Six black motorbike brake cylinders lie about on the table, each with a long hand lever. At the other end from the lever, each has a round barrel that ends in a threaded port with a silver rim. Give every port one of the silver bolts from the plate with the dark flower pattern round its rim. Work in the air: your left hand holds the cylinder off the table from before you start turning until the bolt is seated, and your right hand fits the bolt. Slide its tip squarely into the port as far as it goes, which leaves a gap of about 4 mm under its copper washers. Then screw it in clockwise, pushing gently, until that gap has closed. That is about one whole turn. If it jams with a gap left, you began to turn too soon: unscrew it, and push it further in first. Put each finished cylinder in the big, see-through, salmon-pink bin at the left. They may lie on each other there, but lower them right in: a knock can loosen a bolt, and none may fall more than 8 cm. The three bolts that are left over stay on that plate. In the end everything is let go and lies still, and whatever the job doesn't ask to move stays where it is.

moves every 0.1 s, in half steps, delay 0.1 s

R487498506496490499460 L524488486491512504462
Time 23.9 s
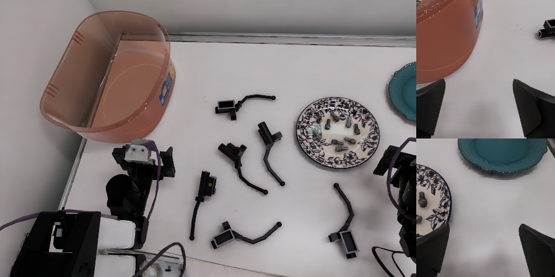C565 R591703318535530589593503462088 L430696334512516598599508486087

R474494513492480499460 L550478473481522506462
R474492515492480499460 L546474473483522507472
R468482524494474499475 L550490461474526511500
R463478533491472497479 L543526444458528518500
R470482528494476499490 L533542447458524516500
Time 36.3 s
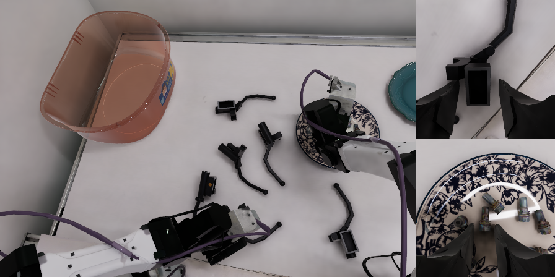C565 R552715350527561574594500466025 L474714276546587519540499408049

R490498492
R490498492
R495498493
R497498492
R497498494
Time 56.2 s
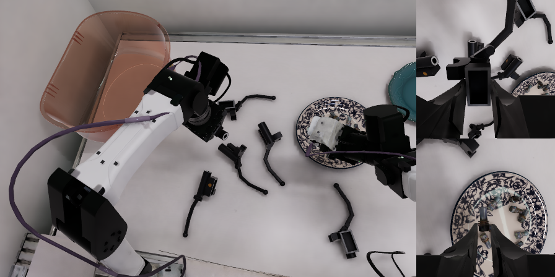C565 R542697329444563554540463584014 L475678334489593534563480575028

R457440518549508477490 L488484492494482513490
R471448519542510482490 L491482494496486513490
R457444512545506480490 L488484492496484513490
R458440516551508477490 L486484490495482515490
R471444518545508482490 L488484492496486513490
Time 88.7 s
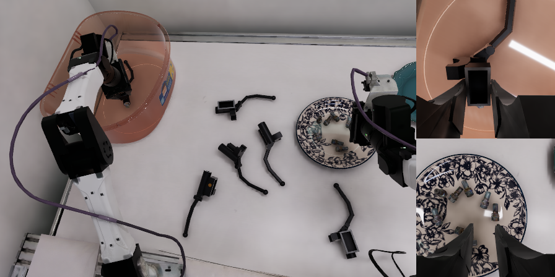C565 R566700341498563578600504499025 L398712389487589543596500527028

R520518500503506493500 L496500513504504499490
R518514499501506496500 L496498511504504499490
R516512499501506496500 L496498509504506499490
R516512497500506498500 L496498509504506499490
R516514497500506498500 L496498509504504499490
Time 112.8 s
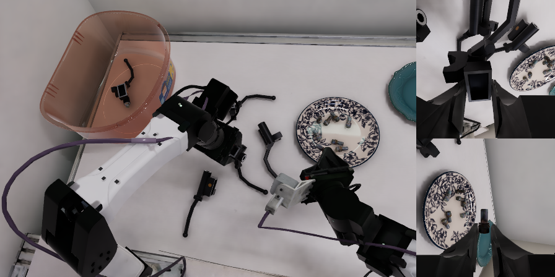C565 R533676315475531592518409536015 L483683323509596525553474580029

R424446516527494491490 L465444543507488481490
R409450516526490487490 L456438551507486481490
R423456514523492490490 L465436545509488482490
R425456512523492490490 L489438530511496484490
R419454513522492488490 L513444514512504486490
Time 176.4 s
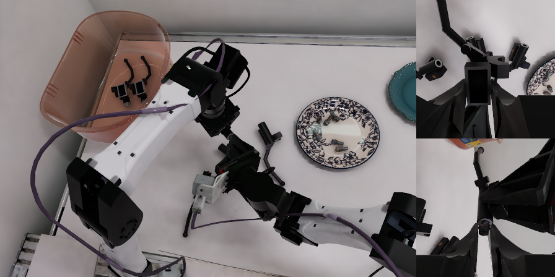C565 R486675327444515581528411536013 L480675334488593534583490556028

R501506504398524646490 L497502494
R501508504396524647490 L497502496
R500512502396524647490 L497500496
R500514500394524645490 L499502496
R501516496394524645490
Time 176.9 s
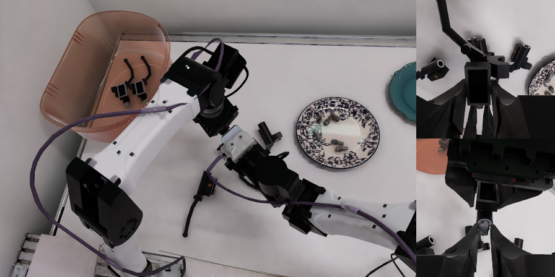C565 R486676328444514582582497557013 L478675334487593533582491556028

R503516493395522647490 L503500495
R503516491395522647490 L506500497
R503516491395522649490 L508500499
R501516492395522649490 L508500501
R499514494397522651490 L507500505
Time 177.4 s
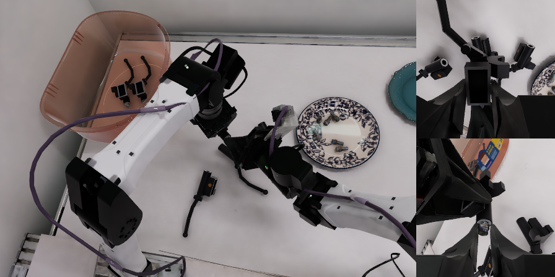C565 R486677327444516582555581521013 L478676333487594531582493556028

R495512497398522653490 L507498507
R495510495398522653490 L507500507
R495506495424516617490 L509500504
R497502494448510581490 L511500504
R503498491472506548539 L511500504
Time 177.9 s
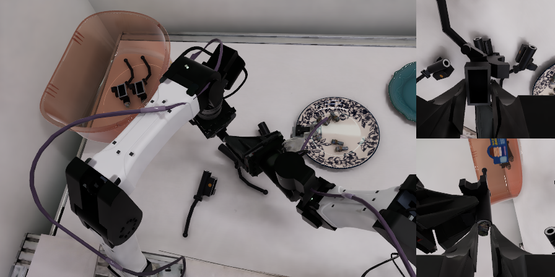C565 R485679327445517581488595472013 L477676333485594532582494556028

R506496487485502529539 L511500502
R505496485493500519535 L507500503
R505512483519494470500 L497500509
R503514483546486429500 L488498512505498503490
R503516483570482392500 L488498512505498505490
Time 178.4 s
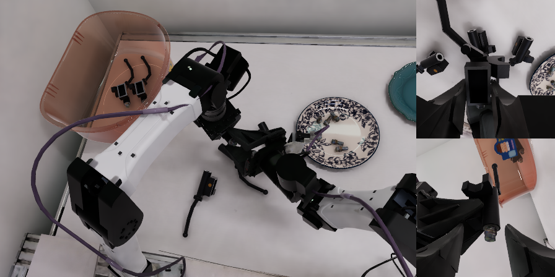C565 R485677327444514582485595474051 L480676331490595530583491555028

R503516485584478371500 L488498512505498505490
R499522486590476360500 L490498510505500505490
R499526492591478353500 L490498510505500505490
R499528492593478349500 L492498510505500503490
R496526489595478349500 L493500507
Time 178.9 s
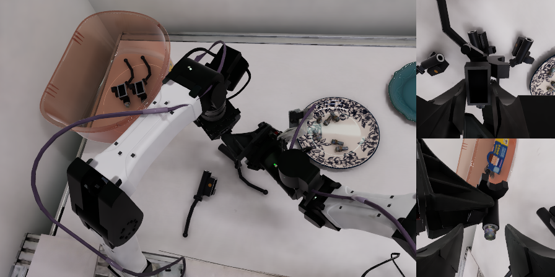C565 R487676327444512582548586520051 L480676332489594531583492555028

R500526488594478347500 L495500507
R503524491597478348500 L496500503
R508520497597480348500 L496498503
R508516499597480350500
R506516499597480350500
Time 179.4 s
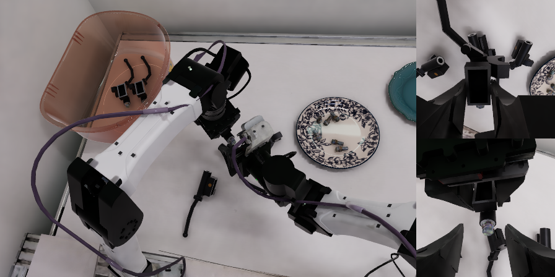C565 R487675327443513581581493558051 L480676333488594532583492555028

R506522499597480348500
R504530497596482346500
R502530498597480348500
R500520498597480352500
R497512496598478354500
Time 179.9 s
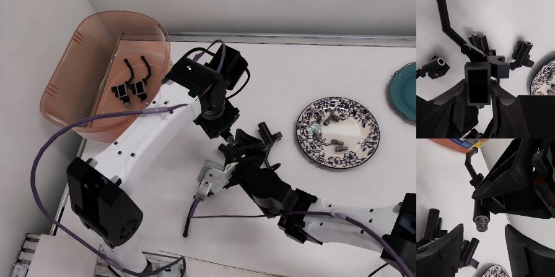C565 R487675327444515582530412536051 L479676333488594532583492555028

R499512494598478354500
R498516490598478354500
R498522486571482390500
R497526484544488427500
R499524486521494462500
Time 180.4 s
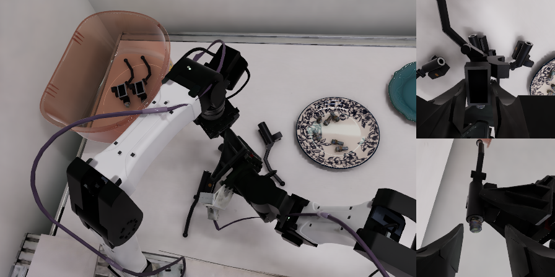C565 R485673327445513582461409488051 L479676333488594532583492555028

R499526486510496478500
R502532487503498485500
R502536487500498488500
R502536487496498491500
R500528490497498494500
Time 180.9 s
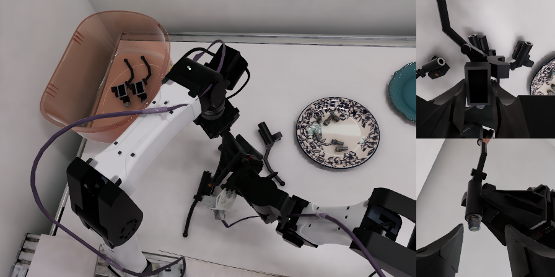C565 R485674327445514582453413483051 L479676333488594532583492555028

R499512494
hold
hold
hold
hold
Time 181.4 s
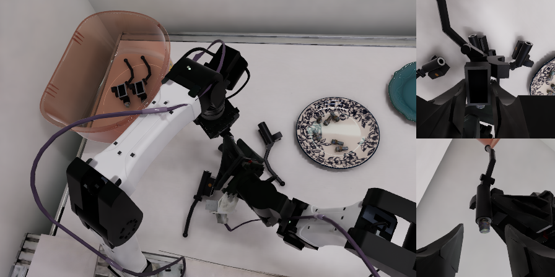C565 R485676326444515582452414483051 L479676333488594532583492555028

hold
R499502496
R497504494
R497504494
R497504496
R500504498498502500460
R500504500498502500460
R500502500498502500460
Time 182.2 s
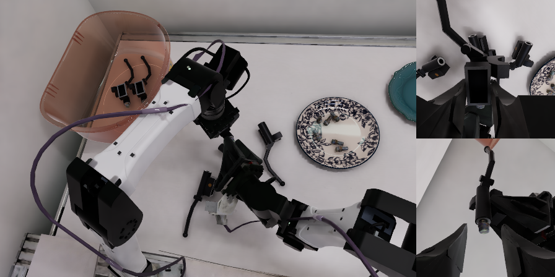C565 R485676325445514582452414483015 L479676333488594532583492555028

R500502500498500500485
R500502500498500500486
R500502500498500500486
R497500505
R496496511
R496496511
R496496511472506538490
R496496511447512577490
R496496511424518609490
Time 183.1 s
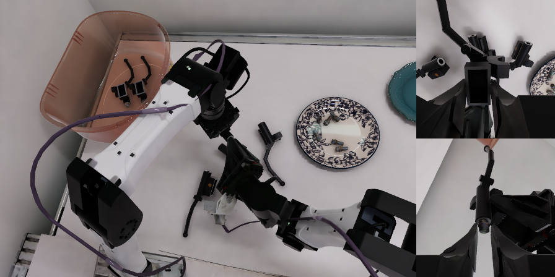C565 R485676326445513582463408490015 L479676333488594533583491555028

R497496507411520624490 L501500496
R501498504404520631490 L505502493
R501500504401520636490 L505502493
R501502504399520638490 L503500493
R499502504397520641490 L506500497
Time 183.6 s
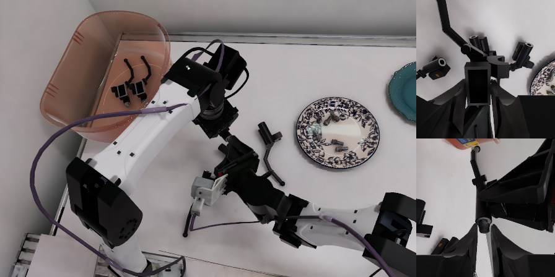C565 R486676326446513583538415537015 L479676333487594532583492555028

R501504506397520641490 L504500497
R499506504397518641490
R498508502397516641490
R498508500397514641490
R499510496397514641490
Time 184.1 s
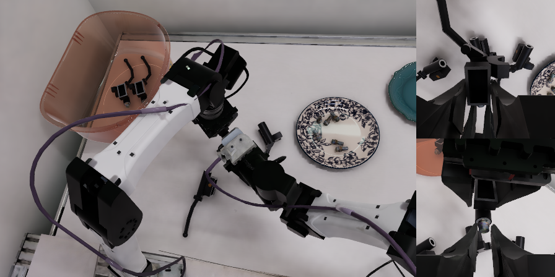C565 R486677328447512584584500554015 L478676334486593533582492556028

R501510494399514640490 L504500497
R499508492399514640490 L506498497
R499506492400514642490 L506496497
R497506492400514644490 L506496499
R497504494402516646490 L506496501
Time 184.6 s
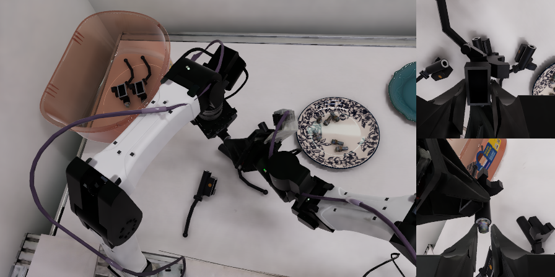C565 R486679327447515583553583519015 L477676333486594532583494555028

R495502497402516646490 L507496503
R495500497402516646490 L509496504
R498498498428510609490 L509496506503496495490
R498494500454504571490 L511496506503496495490
R500492502476500537490 L511496506503496495490
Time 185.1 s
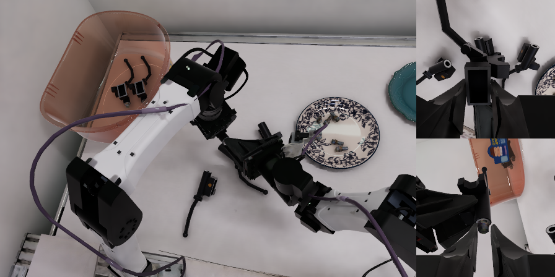C565 R484680326446516582484595472015 L477676333485594532584495555028

R500492502487498521490 L511496504503496495490
R500492502494498511490 L509496506503496495490
R498492502497496509490 L509496506503498495490
R498492502499496504490 L509496504
R498492500 L509496504
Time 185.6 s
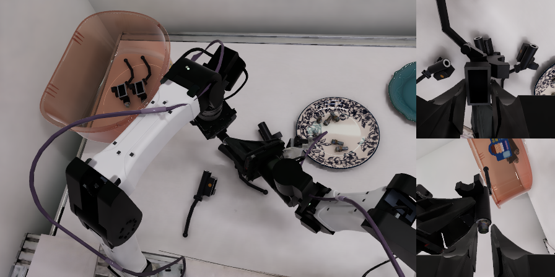C565 R484680326445516582477591466015 L477676333485594532583494555028

R496492499 L507496505
R496492499 L507498505
R496492499 L507498505
R496492499502498500516 L507498505
R496492499504498499516 L507498505
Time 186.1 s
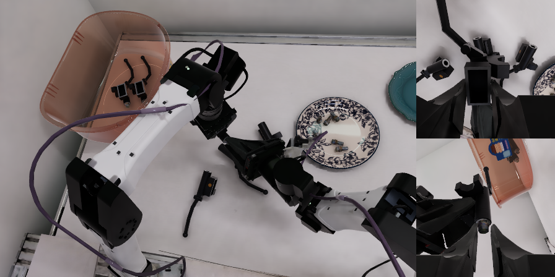C565 R484680326445516582476591466015 L477676333485594532583494556028

R496492499504498499515 L507498503
R498494502 L492498501501502506490
R498496502 L478500502500502512490
L472500505501502514490
L474500503501502514490
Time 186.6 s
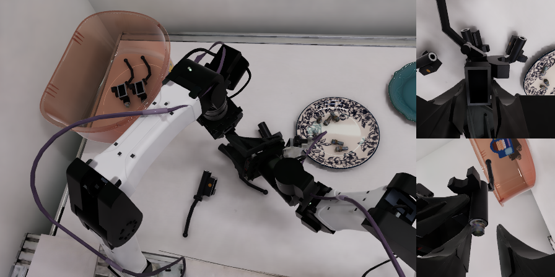C565 R484679326444515581474590465030 L482676332493594532582487556028

R518500485506498489500 L451488511505510515490
R535500469507496482500 L429474521507518517490
R548500461509496480500 L421468524507520515490
R554502470510494476500 L412452520511524516490
R553510488509492472500 L413446512513528516490
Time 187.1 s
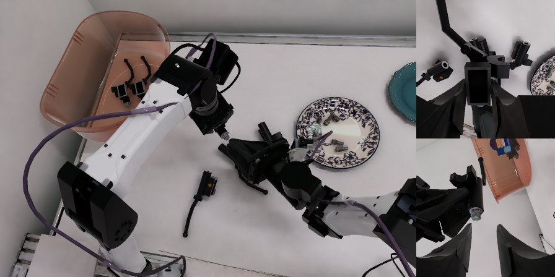C565 R488678321442515580482594470030 L473671336491593536586489550028

R551516503508490468500 L417444503511534518490
R552522505510488466500 L413448504511536518490
R549522503510486464500 L408460509508536521490
R545526502510484464500 L408470510506534521490
R545528504508484464495 L408488521504532520490
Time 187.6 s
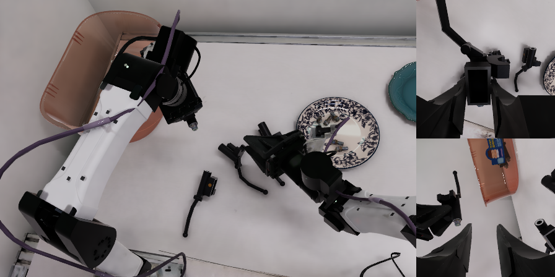C565 R497679325442519579500597476030 L458657337492588548594491532028

R543526504508484464495 L412498530505532515490
R543526504508484464500 L413506538504532511490
R530518497505488473500 L443516533503526508490
R528512499508486474500 L450520538503526506490
R527508503510486474500 L449522544505528503490
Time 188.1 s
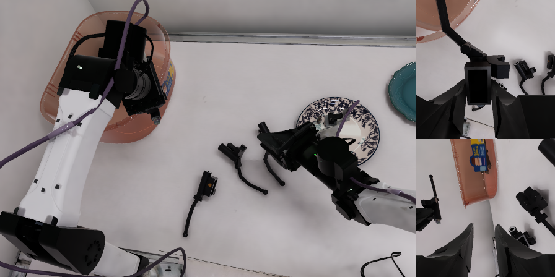C565 R505684328441528576520596481025 L441653341490585551598499520028

R534506510511486472500 L434522553505528503490
R531500513510490478500 L441520547507522503490
R526494511510488478500 L444520549507524503490
R526494511512486476500 L446524552507526503490
R533496514513486473500 L433526559507528503490
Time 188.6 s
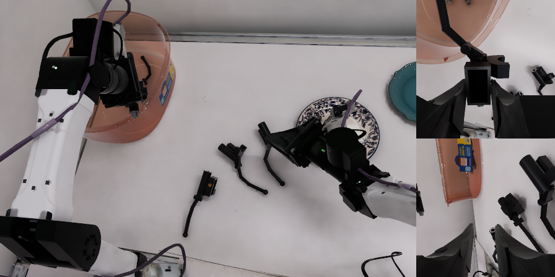C565 R511687330441534573536592486025 L429653347494583555599501510028

R529492513512490477500 L443528555505522503490
R530496511512488477500 L444530561505524503490
R530496511512488476500 L447526565506528501490
R535496516513486473500 L434518573510530500490
R529492515510490478500 L441508568512524500490
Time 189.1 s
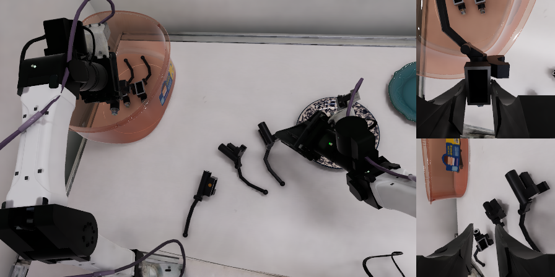C565 R517689333442538572549587493025 L416655352495584555600505502028

R528494511510488478500 L441504570516526501490
R530496511510488476500 L444504571516528501490
R537498514511488472500 L434506575516530501490
R531494513510490478500 L441506570514524501490
R531496513512488476500 L439512568514526501490
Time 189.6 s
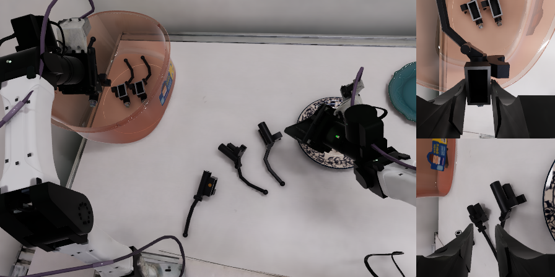C565 R524691336444543570561579501025 L402655359498581558599508493028

R535500514511486474500 L441516568514528499490
R540502517513486471500 L434516571514530499490
R547504522514486467500 L436544564510526498490
R549512522514484463500 L449570556506524497490
R541516515510484466500 L471574544501520496490
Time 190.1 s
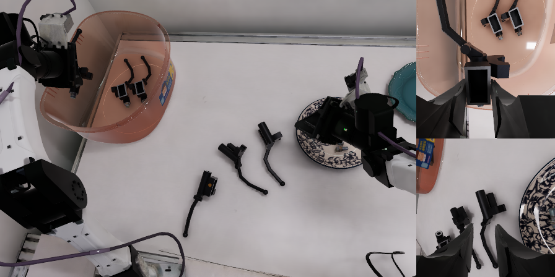C565 R532691341447547571574566512025 L387659367502580560598511483028

R539520515508486468500 L489586539501518492490
R539524511504486469500 L497602531498514490490
R539526513504486469500 L500618524494510489490
R532520510504490475500 L500608520494508489490
R532518510504490475500 L500610520494506489490
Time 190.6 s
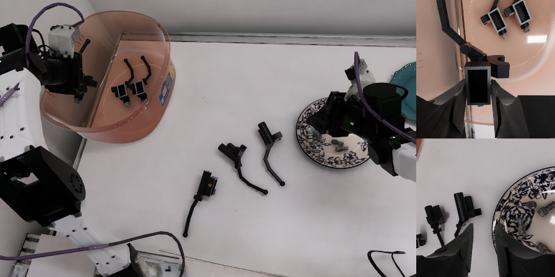C565 R539692345451552570584549522025 L386671369505583556597509477028

R534520510503488473500 L500612520496506489490
R540520517505488471500 L501622518494504487490
R535518514504492477500 L501610516494504489490
R537520512506490475500 L502614514494504487490
R539520513505490473500 L504616511494504487490
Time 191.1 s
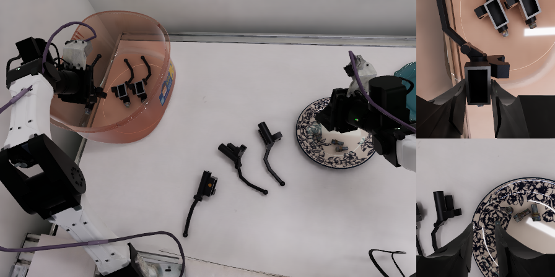C565 R545694347454555569588536530025 L385686370507586551597506476028

R544520518506490468500 L504618511494504487490
R535514516504494477500 L504602509494504489490
R539518515505492473500 L505598505494504489490
R541520515505492473500 L507586503496504489490
R546522518507494470500 L507582503496504489490
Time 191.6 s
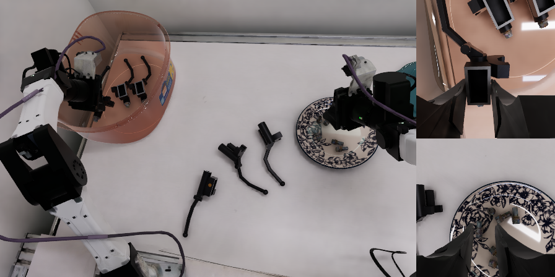C565 R550696350457558569590521539025 L385698371509588547597503476028

R539518515504496477500 L508578501496504489490
R533520512502498479500 L508574499496504489490
R526520511503498483500 L509568496496504489490
R524522510501500486500 L509562496496504489490
R524524510502500487500 L509562496496504489490
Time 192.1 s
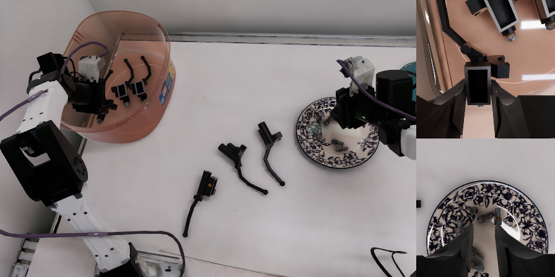C565 R555699352460561569590509544025 L385703372509588546597502476028

R524520510502502489500 L509562494496504489490
R524518512504502489500 L509560494496504489490
R523516512504502489500 L509558494496504489490
R520514511504502491500 L511556494496504491490
R516512509503504495500 L511552494498504490490
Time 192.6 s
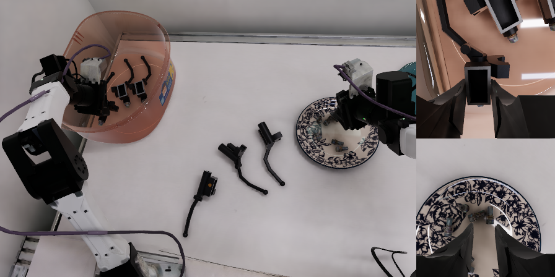C565 R557702353462562569589503546025 L385706372510589545597501476028

R514508508502506498500 L511548494498504490490
R511506504 L511546494498502490490
R511508502 L511544492498502490490
R511508502 L511544492498502490490
R510508500 L511540492496502491490
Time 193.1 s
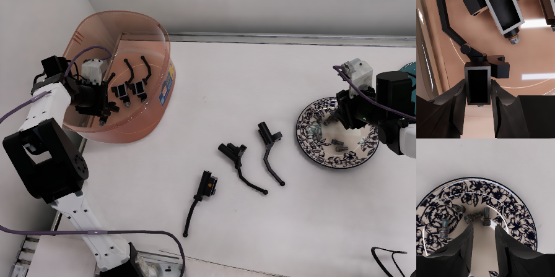C565 R558702354463561570589501545025 L385708372510589545597501476028

R508508499 L508528497498502490490
R504506497 L502512502501502494490
R501504496
R499504496 L498494502
R499504494 L502496500
